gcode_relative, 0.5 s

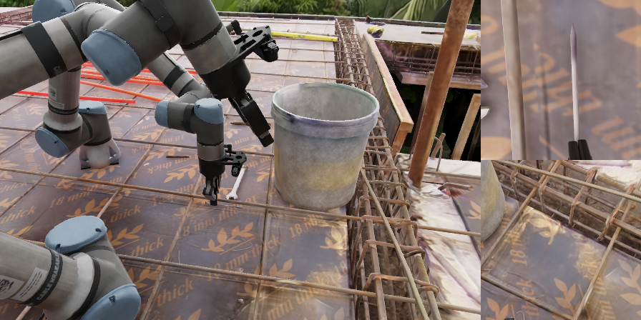R 377 -402 416, 48 1 -88, 0 -100 -1, 88. L 342 -120 51, 0 1 -100, -50 -87 -1, 3. Camera 156 -966 728, 26 81 -52, 95 -31 0

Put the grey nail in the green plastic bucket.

T2 G91 G1 X0.2 Y-0.1 Z-0.4 A0.0 B0.0 C0.0 S0.0
